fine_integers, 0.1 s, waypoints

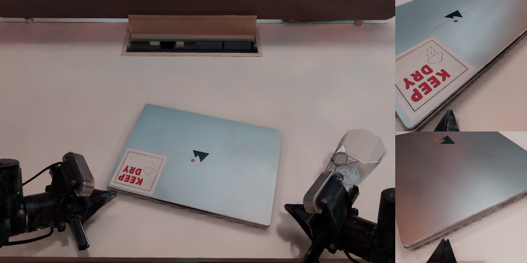R 327 -180 44, 59 67 -44, 75 -66 0, 0. L 355 151 44, 45 -78 -44, -87 -50 -1, 0. Camera 72 -10 603, 61 0 -79, -1 -100 0
32720,-18009,4402,-21474,-9665,-13322,0,35491,15103,4425,19818,-11534,12426,0

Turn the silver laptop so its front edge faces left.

32673,-17923,4432,-21432,-9705,-13347,0,35469,15073,4323,19807,-11527,12417,0
